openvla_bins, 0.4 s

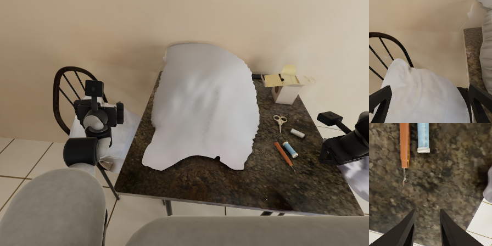R 424 107 544, -5 54 84, 97 -18 17, 27. L -265 -65 608, -12 -53 84, 98 6 18, 89. Base. Camera 560, 0 -70 -71

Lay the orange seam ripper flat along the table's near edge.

128 128 128 128 128 128 77 128 128 128 128 128 128 253 144 130 129
